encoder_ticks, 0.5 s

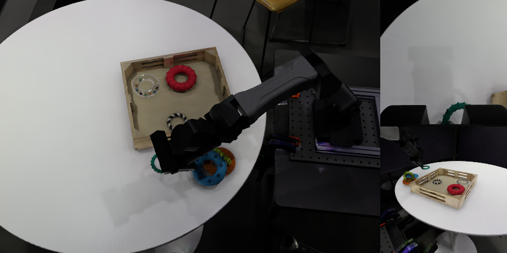R joints 33 127 114 -32 12 -2, 500 281 67, 70 20 -69, 42 -89 17, 9. Camera 402 740 1071, 4 -51 -86, -100 -9 0
2424,3495,3348,1690,2185,2029,9

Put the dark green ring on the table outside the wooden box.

2425,3556,3347,1688,2193,2014,4
